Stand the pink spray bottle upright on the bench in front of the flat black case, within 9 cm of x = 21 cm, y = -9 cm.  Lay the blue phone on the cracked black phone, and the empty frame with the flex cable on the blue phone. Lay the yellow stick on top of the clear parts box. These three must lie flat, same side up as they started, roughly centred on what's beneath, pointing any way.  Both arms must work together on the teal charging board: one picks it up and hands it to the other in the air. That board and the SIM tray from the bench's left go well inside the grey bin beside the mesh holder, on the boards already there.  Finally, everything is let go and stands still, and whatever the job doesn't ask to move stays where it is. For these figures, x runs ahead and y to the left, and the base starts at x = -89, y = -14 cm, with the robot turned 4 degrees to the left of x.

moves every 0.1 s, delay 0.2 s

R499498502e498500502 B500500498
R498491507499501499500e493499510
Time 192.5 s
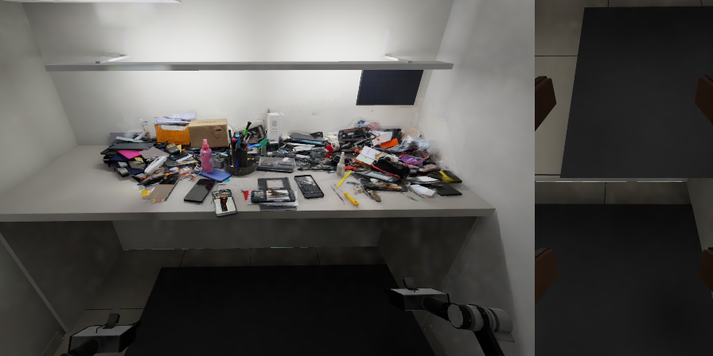C530 R616699403499567574600499502074e622663265 L381713382497568573600501503074e379666242 E500530

R496481513499502498500e486497519
R494471520499503498500e480494527
R493462523498504498500e474491535
R493453524498506498500e469486540
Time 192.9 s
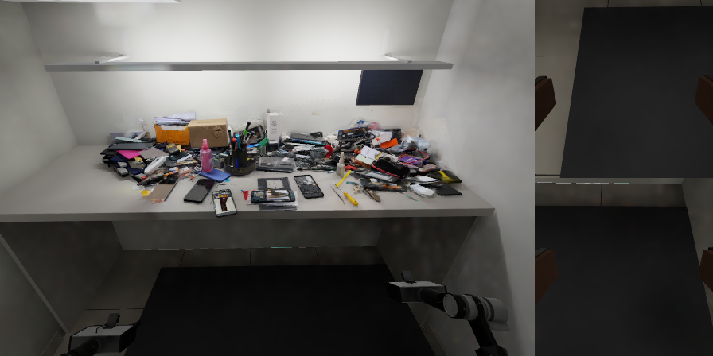C530 R615691408504569572600496499074e616661273 L381713382497568573600501502074e379666242 E500530

R493446522498508498500e465481544
R493439518497509498500e462475546
R493434513496511499500e459469548
R491432506495512501500e458463546
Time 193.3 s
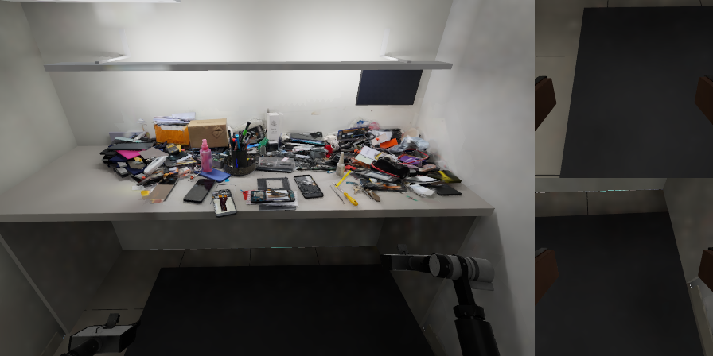C530 R612669416515572567599491487074e602652291 L381713382497568573600501503074e379666242 E500530

R488431497495513503500e458459542
R486431489495514505500e458456537
R484434481494514506500e459453532
R481439475494513507500e460453526
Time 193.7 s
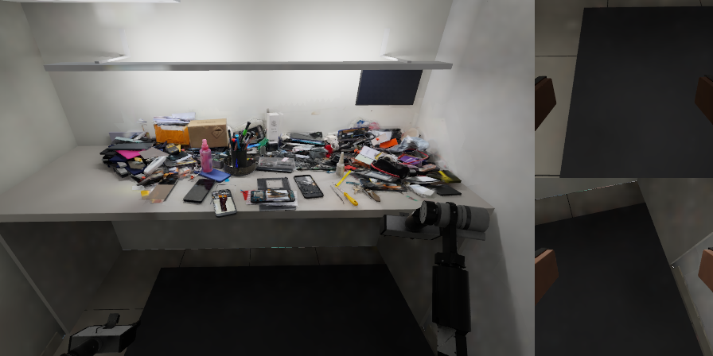C530 R609639414525579555594492468074e584636309 L381713382497568573600501503074e379666242 E500530

R477444471495512508500e463454519
R476450468495511508500e467457514
R476457468495510508500e471460510
R477463471495509507500e475465506
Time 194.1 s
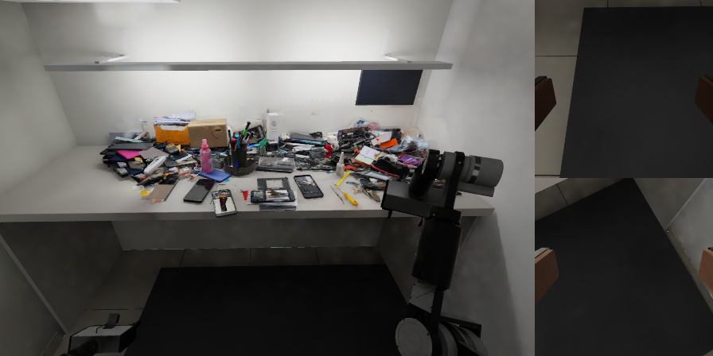C530 R600615400526587542587498450074e568616318 L381713382497568573600501503074e379666242 E500530

R481471475496507506500e481472504
R485480481498504505500e486480501
R491489489499502503500e492489500
R497496497e497496500
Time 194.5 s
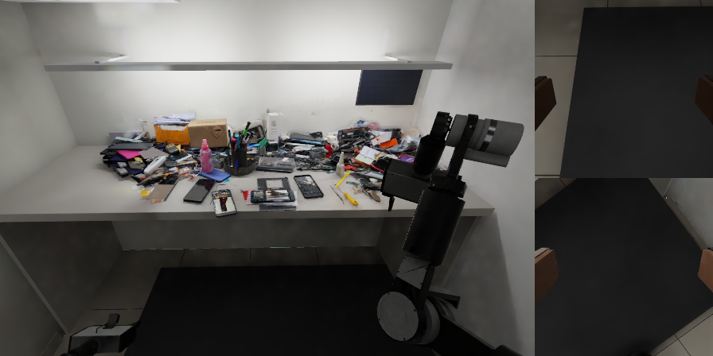C530 R592603389521592533581503441074e560604321 L381713382497568573600501503074e379666242 E500530

hold
hold
hold
hold
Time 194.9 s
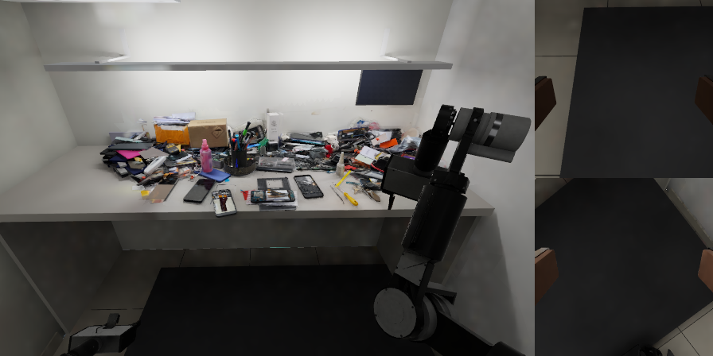C530 R591602388521592533580503441074e558602321 L381713382497568573600501503074e379666244 E500530

L503496504500500499500e500500504
L512483516501500496500e499500516
L525465531501500492500e497498532
L536448541501501489500e496495547
L546431546502502488500e495491558
L555417545501504487500e495484568
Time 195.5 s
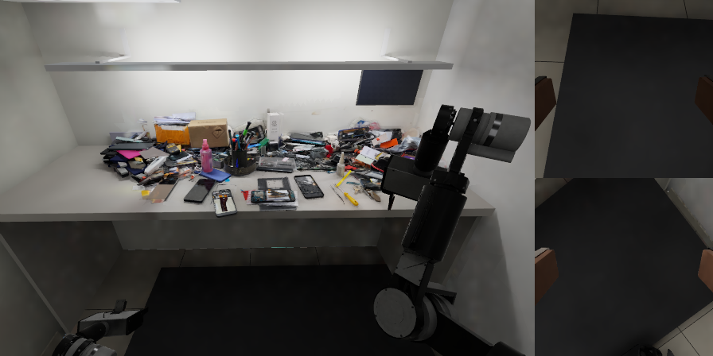C530 R591602388521592533580503441074e558602321 L391699394506567574599489502074e378664257 E500530

L561405539500507487500e494476575
L563397528499508490500e494467579
L561394514498510493500e494457579
L555396499498512497500e494449576
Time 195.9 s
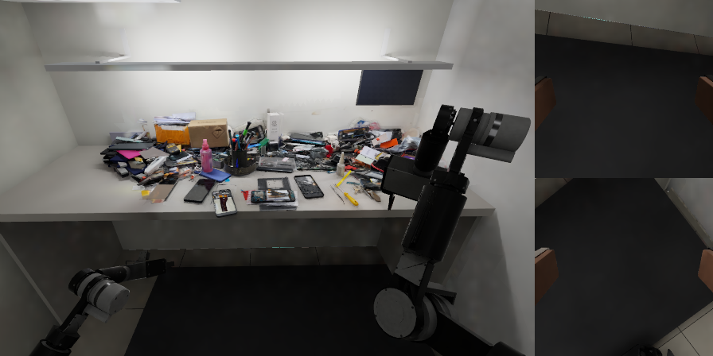C530 R591602388521592533580503441074e558602321 L417660409524566571595471494074e375653287 E500530

L546402486498511502500e494441570
L535411476498510506500e494435564
L522422469498509509500e494433554
L510433466499507512500e495433545
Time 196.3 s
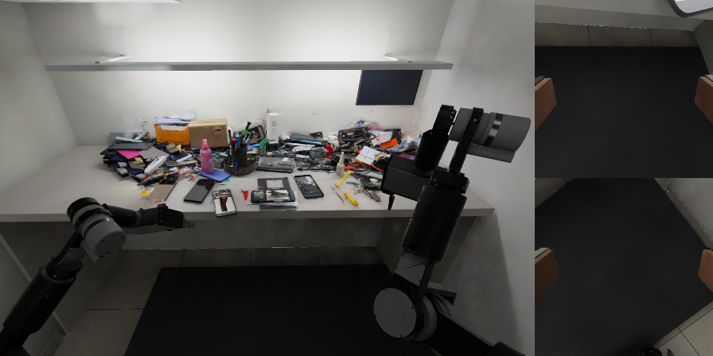C530 R591602388521592533580503441074e558602321 L438619403535571561594472480074e373630317 E500530

L501444467501504514500e496436536
L494455471501502514500e497443526
L491464477501502512500e498453519
L491474484502501509500e498465512
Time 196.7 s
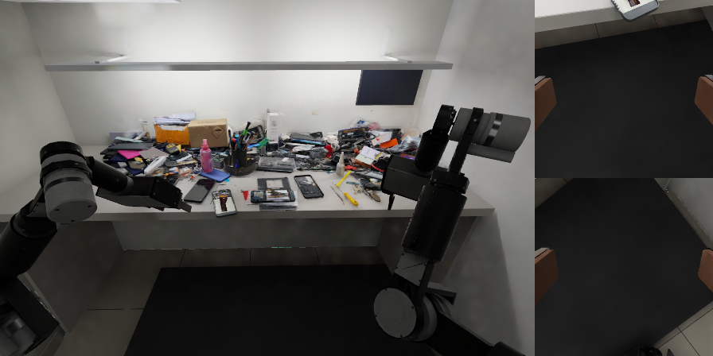C530 R591602388521592533580503441074e558602321 L439595388523578558596491474074e371604334 E500530

L494485491502500505500e498480506
L498494497e499493502
hold
hold
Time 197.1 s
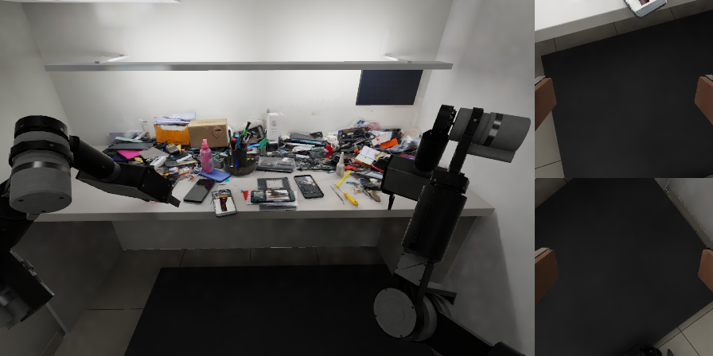C530 R591602388521592533580503441074e558602321 L436587383517579559596500473074e370593338 E500530

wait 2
B505500500
B510501500
B515502500
B518502500
B520503500
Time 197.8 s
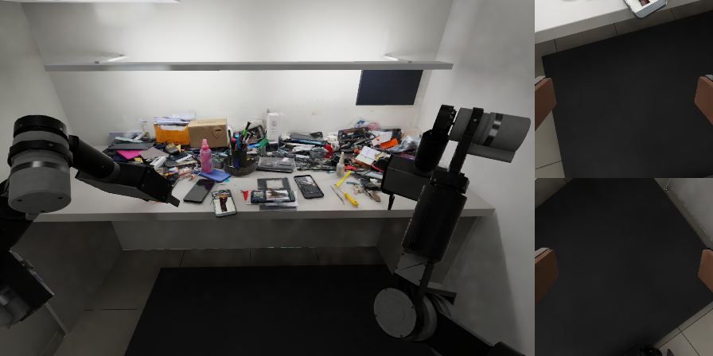C530 R591602389521592533580503441074e558602322 L436587384517579559596500473074e370592339 E500530

B520503500
B520503500
B520503500
B520503500
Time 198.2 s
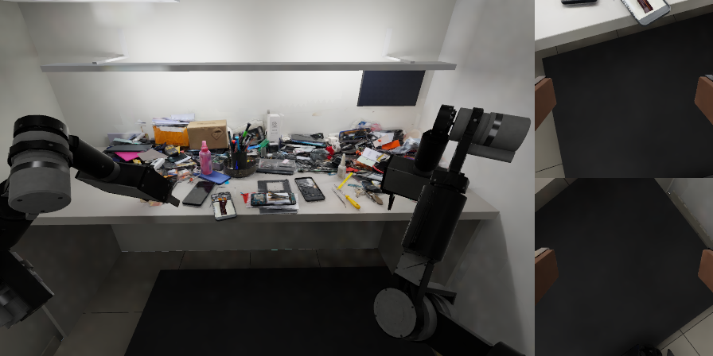C530 R590599383520592533581503441074e557600316 L435585378517579559596500473074e369590333 E500530

B520503500
B520503500
B520504500
B520504500
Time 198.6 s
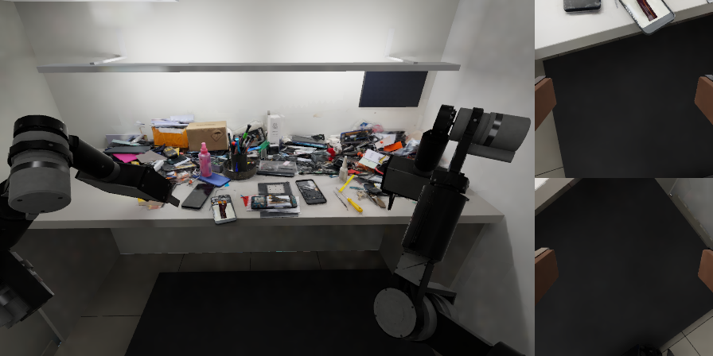C529 R591601384520592533581503441074e558601316 L436587378517579559596500473074e370592332 E500530

B520504500
B520503500
B520503500
B520503500
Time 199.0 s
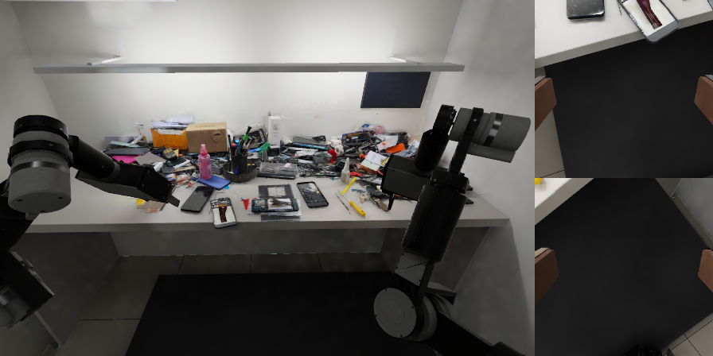C530 R588604385520592533581503441074e556604317 L434590378516579559597500474074e368595333 E500530

B520503500
B520504500
B520504500
B520504500
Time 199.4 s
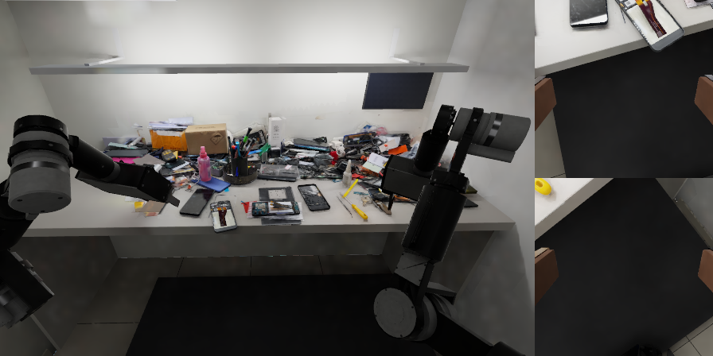C530 R591604384520592533581503441074e558604317 L436590378516579559596500474074e370595333 E500530

B520503500
B520503500
B520503500
B520503500
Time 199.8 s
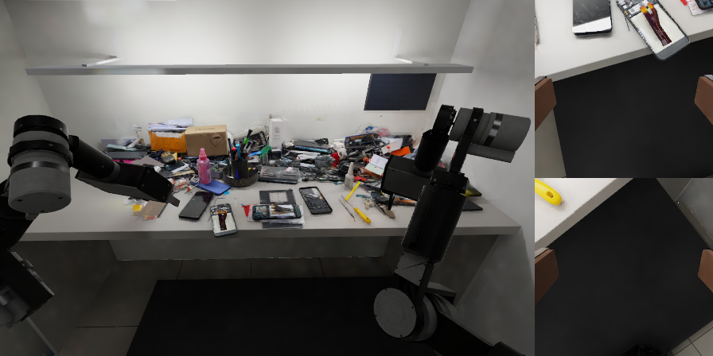C530 R590604383521592533580503441074e556604316 L435590378517579559596500473074e369595333 E500530

B520503500
B519503500
B519504500
B519504500
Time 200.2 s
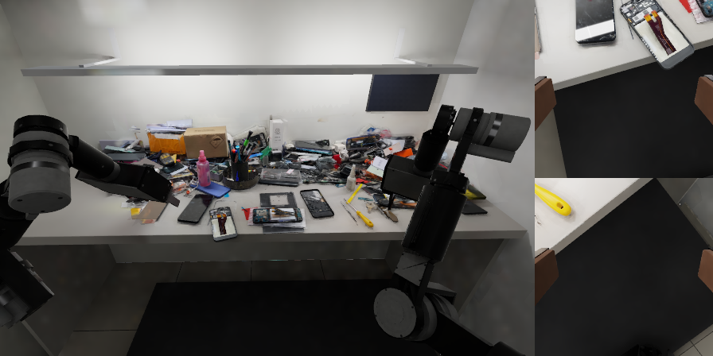C530 R594603382520592533581503441074e561603314 L439588376517579559596500473074e373593330 E500530

B520504500
B520503500
B520503500
B520503500
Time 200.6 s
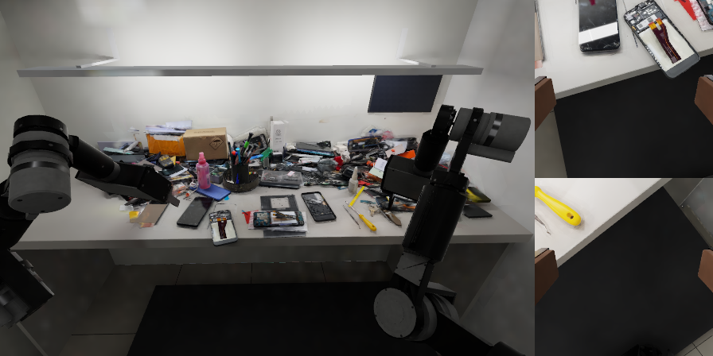C530 R593602382520592533581503441074e560602315 L439588376517579559596500474074e373593331 E500530

B520503500
B520504500
B520504500
B520504500
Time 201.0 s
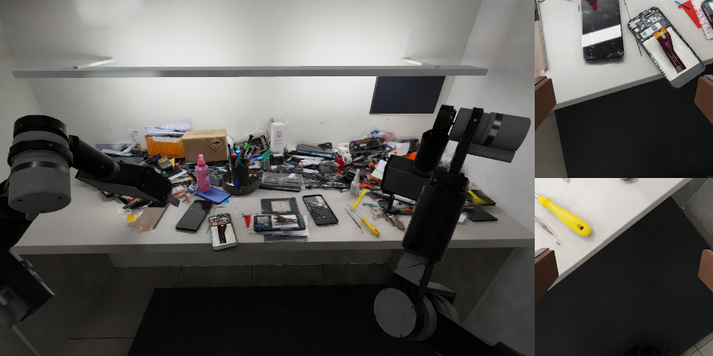C530 R586602386520592533581503441074e553602319 L431588380517579559596500474074e365593335 E500530

B520503500
B520503500
B520503500
B520503500
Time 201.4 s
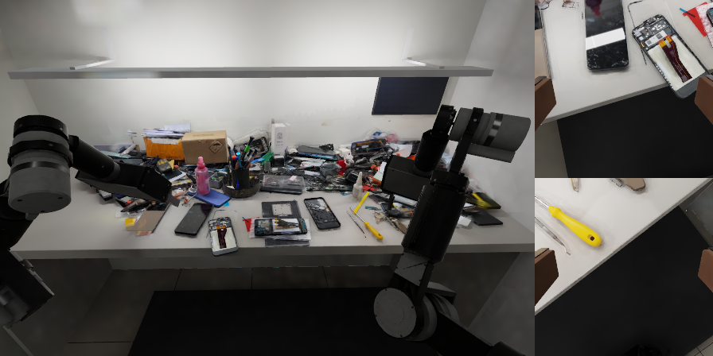C531 R586607387520592533581503441074e553607320 L431593381517579559596500474074e365598336 E500530

B520503500
B520503500
B520504500
B520504500
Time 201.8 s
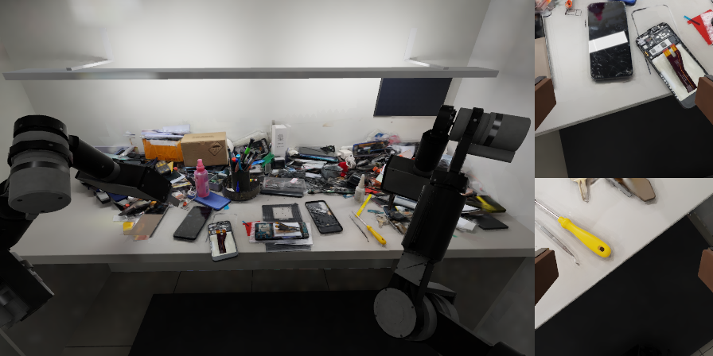C529 R590601387521592533580503440074e557601320 L436586383517579559596500472074e369591338 E500530

B520504500
B520503500
B520503500
B520503500
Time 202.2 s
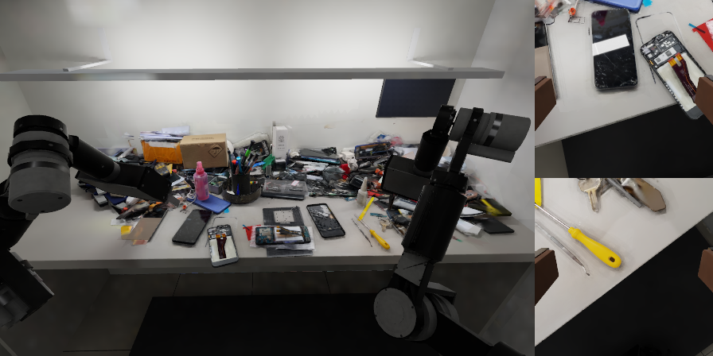C530 R591603383521592533580503441074e557603315 L436589378517579559596500473074e370594333 E500530

B520503500
B520504500
B520504500
B520504500
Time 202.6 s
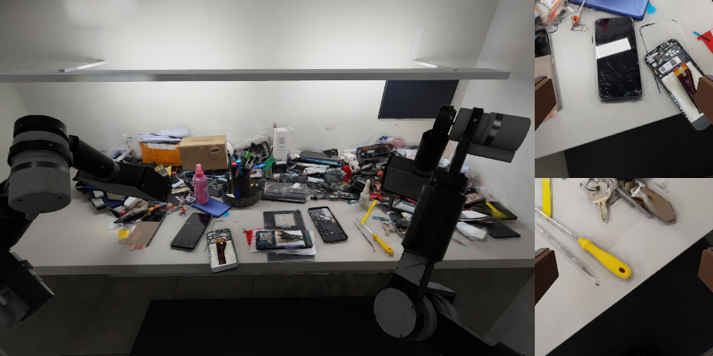C530 R589605382520592533581503441074e556605315 L435591376517579559596500473074e368596331 E500530

B520503500
B520503500
B520503500
B520503500
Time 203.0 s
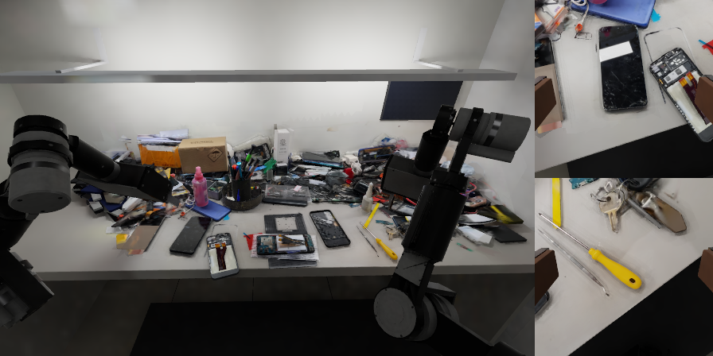C530 R590601382520592533581503441074e557602314 L436587376517579559596500473074e370592331 E500530

B520503500
B520504500
B520504500
B520504500
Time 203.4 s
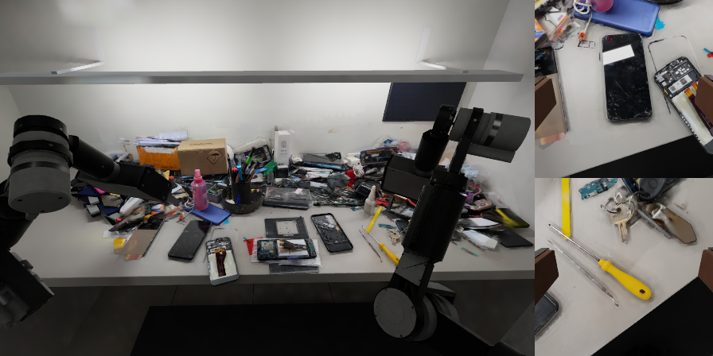C530 R591603387520592533581503442074e559604319 L436589380516579559597500474074e371594334 E500530

B520503500
B519503500
B519503500
B519503500
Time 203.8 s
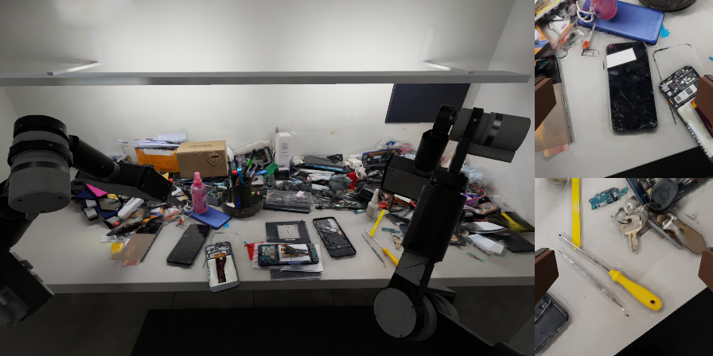C530 R593605383521592533580503440074e559605316 L438590379517579559596500472074e371595335 E500530

B520503500
B520503500
B520504500
B520504500
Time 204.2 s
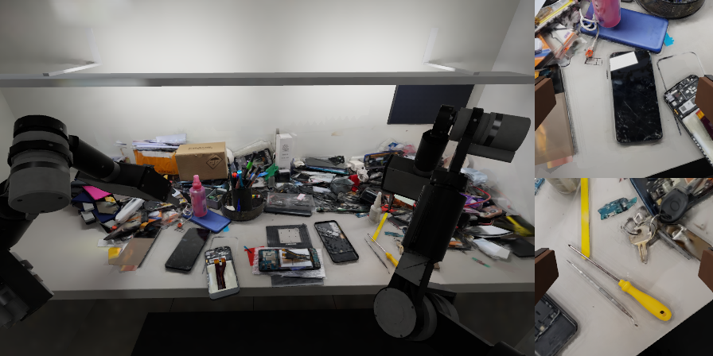C530 R588603380521592533580503440074e555604313 L433589376517579559596500473074e367594331 E500530

B520504500
B520503500
B520503500
B520503500
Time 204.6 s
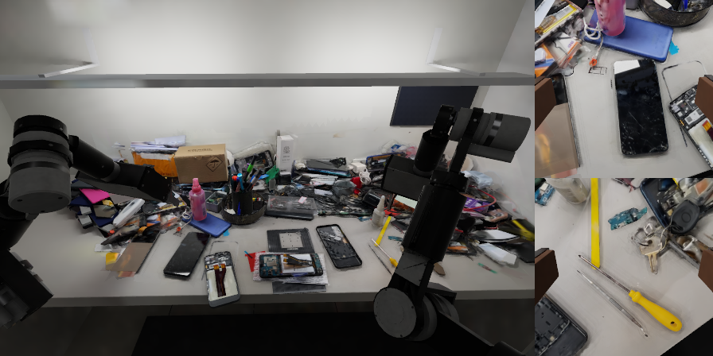C530 R592600380520592533581503441074e559600312 L437586374516579559597500474074e371591328 E500530

B520503500
B520504500
B520504500
B520504500
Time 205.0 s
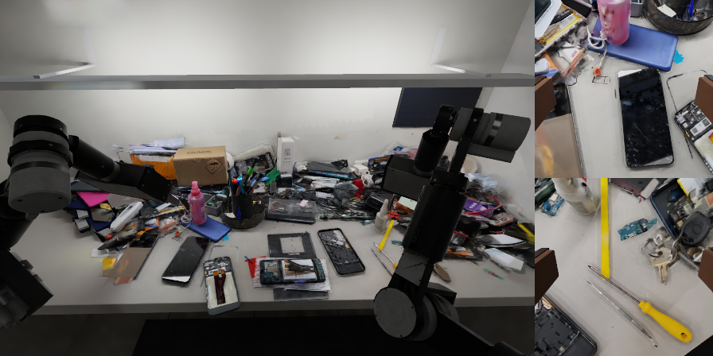C530 R590606389520592533581503441074e557607321 L435592383516579559596500474074e369597337 E500530

B520503500
B520503500
B515503500
B510502500
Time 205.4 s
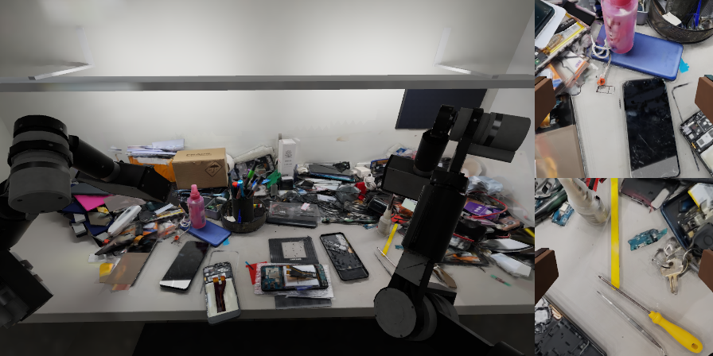C530 R592605382521592533580503440074e558605314 L437591377517579559596500473074e371596332 E500530

B505502500
hold
hold
hold
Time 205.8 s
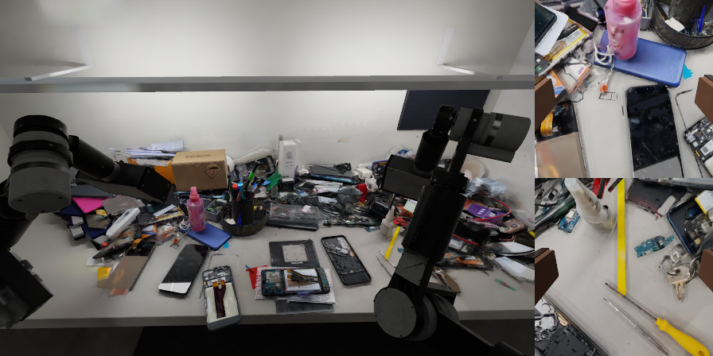C530 R594604379520592533581503441074e561605311 L439590373517579559596500474074e374595328 E500530

R500500500500500500460
R500500500500500500460
R500500500500500500467
R500500500500500500479
R500500500500500500492
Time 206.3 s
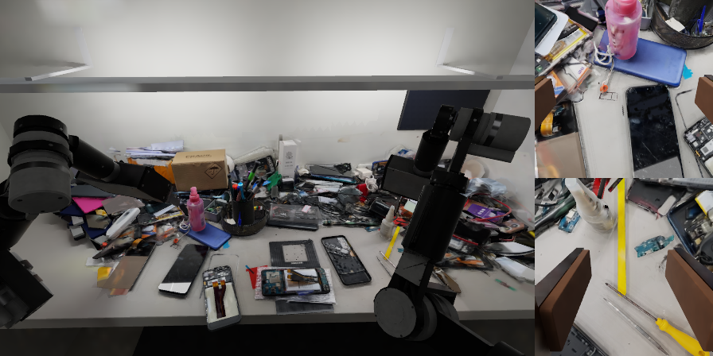C530 R594604379520592533581503441026e561605311 L440590373517579559596500474074e374595328 E500530

hold
hold
hold
hold
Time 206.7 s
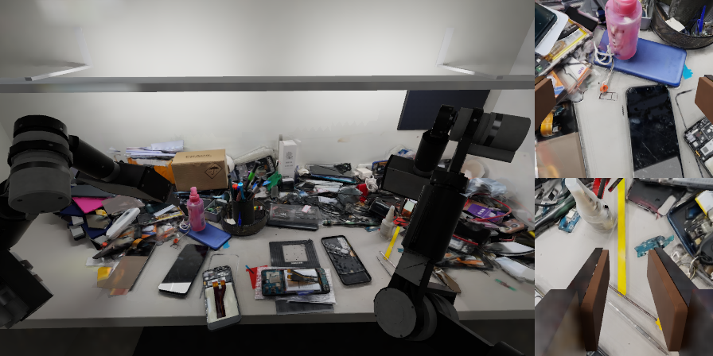C530 R594604379520592533581503441019e562606312 L440590373517579559596500474074e374595328 E500530

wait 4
R499522502494500503500e503503501
R496569503480500511500e511509502
R491598497472500518500e517514503
R490577492478500515500e515513501
R495531495491500506500e506506500
R499505499
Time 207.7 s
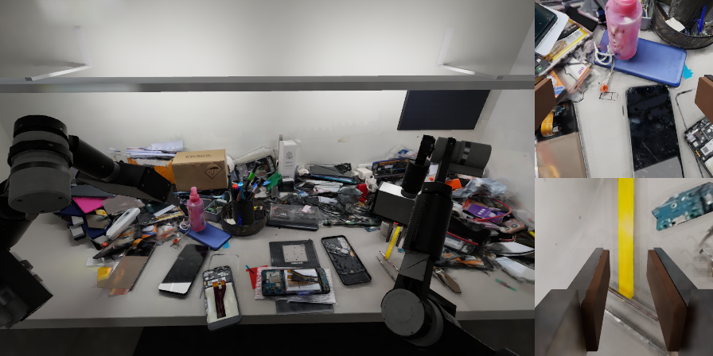C530 R591637378501600501581500441019e566609312 L440590373517579559596500474074e374595328 E500530

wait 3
R500501500
R500502500
R500502500e512511501
R500502501e517514502
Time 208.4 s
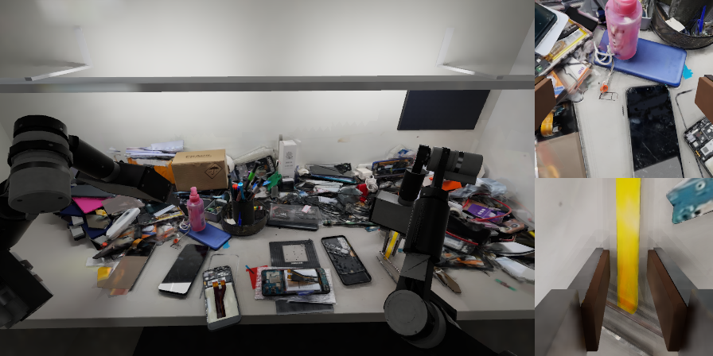C530 R591639378500600500581500441019e569610313 L440590373517579559596500474074e374595328 E500530

R503503501
R501503500501500499500
R500503501e512510501
R500502500500500500482e513508502
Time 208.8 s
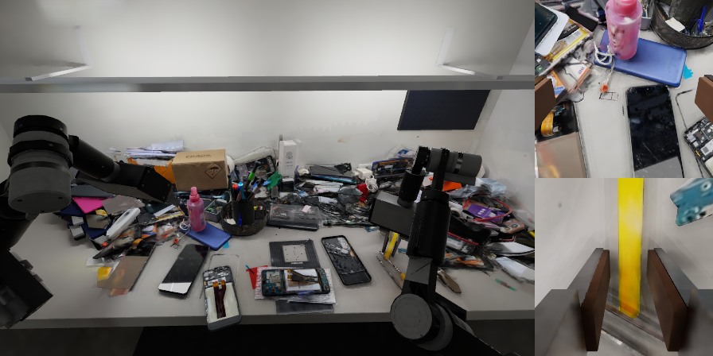C530 R591639378500600501581500441019e573614313 L440590373517579559596500474074e374595328 E500530

R502502500499500500482
R503500501500500499491
R502499500500500499491
R500500500500500500491
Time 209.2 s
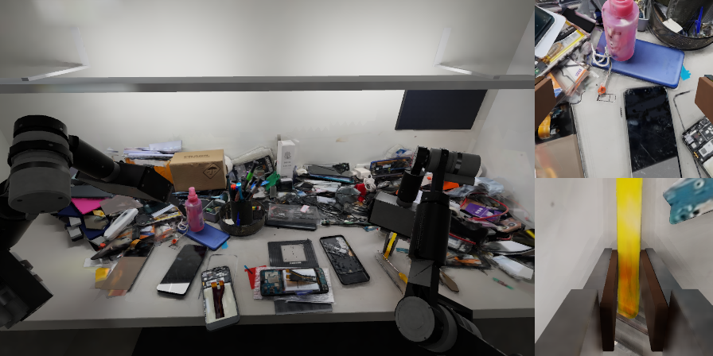C530 R590639378501600501581500441010e574615313 L439590373516579559596500474074e373595328 E500530

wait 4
R502499500501497499491
R504498500502495498491
R505499500502496499491e515511500
R505499501502496499491e519512501
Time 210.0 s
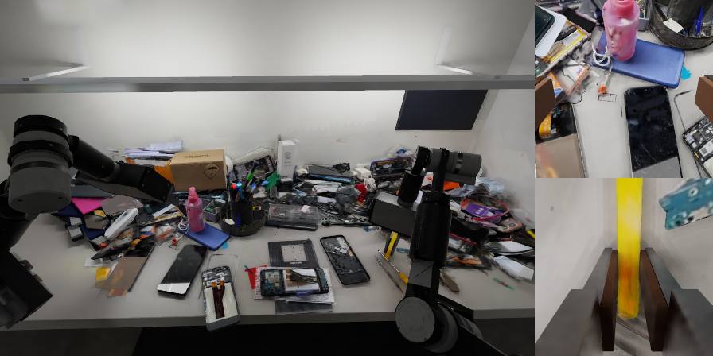C530 R591639378502600502583499444010e576616313 L440590373517579559596500474074e374595328 E500530

R505494500
R501489498499499501491
R497491495498500501491
R494494491499501501491e509503502
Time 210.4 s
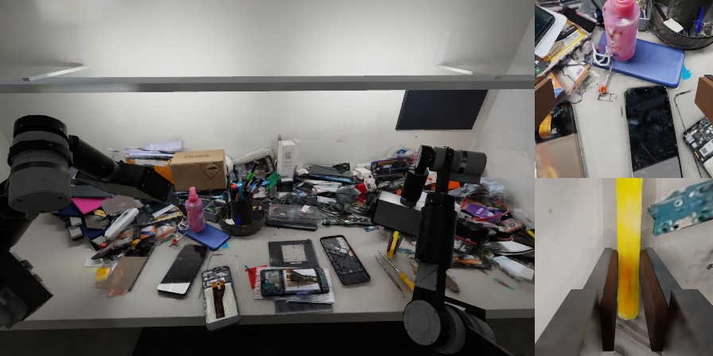C530 R593636378502600503585500447010e580618314 L440590373517579559596500474074e374595328 E500530

R493495490499502501491e510506501
R495497490
R496498494499501500491
R495498494
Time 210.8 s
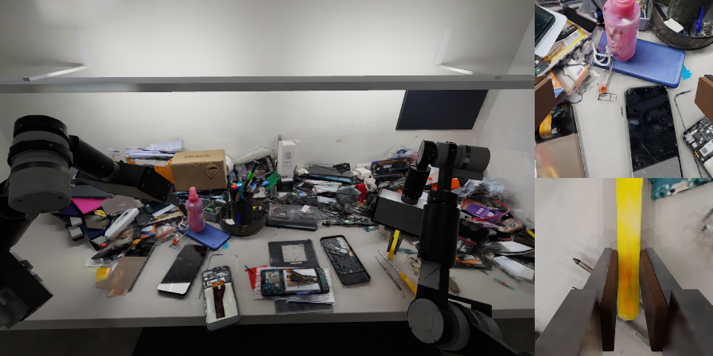C530 R590634374501600501584500445010e582619315 L440590373517579559596500474074e374595328 E500530

R493497490500502501491e504506498
R492497489e505507498
R493498490500502499491
R492498490
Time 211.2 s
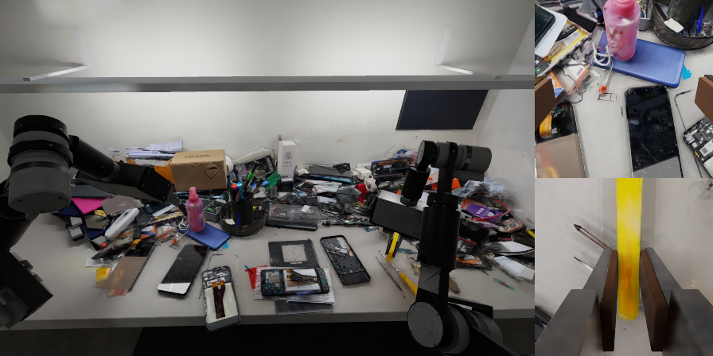C530 R587633370500600501583500444010e582620314 L440590373517579559596500474074e374595328 E500530

R492497490500502500491
R494498492
R493497494500501500491e502503499
R490496494500502500491e502501500
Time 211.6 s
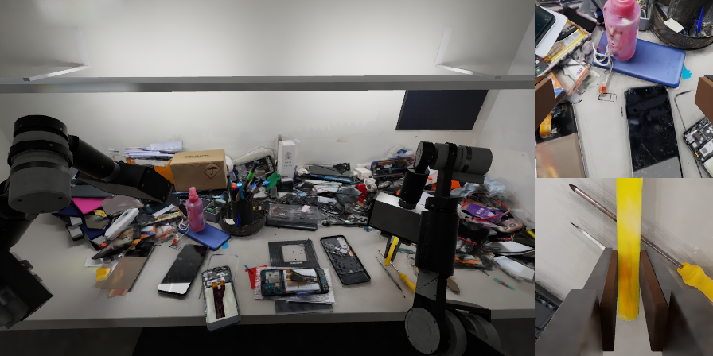C530 R584632366501600501581500442010e580621313 L440590373517579559596500474074e374595328 E500530

R490495494500503500491
R489495494500503500491
R489495494500503500491
R489495494
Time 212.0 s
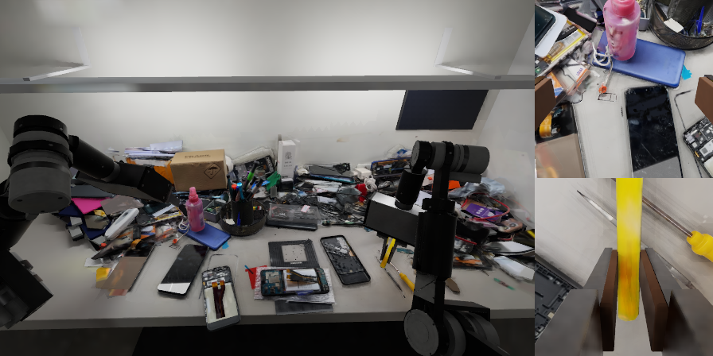C530 R579630363501600500579500438010e579621312 L440590373517579559596500474074e374595328 E500530

R490495494501502500491
R493497496e502501501
R497499499e501500501 Le501500500
R497498502500501500491
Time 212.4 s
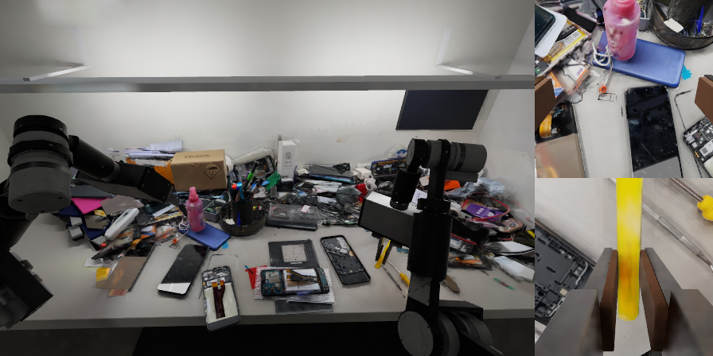C530 R575628360500600501577500436010e576620311 L440590373517579559596500474074e374595328 E500530

R492496502500502500491
R495498501e495496500 Le500500500
R495498502
R493497502499501500491
